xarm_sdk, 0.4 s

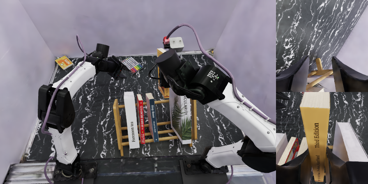R 272 -109 354, 86 7 -51, 9 -100 1, 19. L 451 56 167, 46 -53 -72, 46 -55 70, 39. Camera -119 4 830, 56 -1 -83, -4 -100 -2
right.set_servo_cartesian([271.8, -108.9, 354.2, 178.6, -59.3, 6.3])
right.set_gripper_position(169)
left.set_servo_cartesian([451.4, 56.2, 167.0, 135.8, -0.2, 40.5])
left.set_gripper_position(355)

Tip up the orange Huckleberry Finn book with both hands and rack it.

right.set_servo_cartesian([245.1, -110.6, 313.6, 179.5, -56.6, 5.9])
right.set_gripper_position(45)
left.set_servo_cartesian([451.3, 56.2, 166.9, 135.8, -0.2, 40.5])
left.set_gripper_position(360)
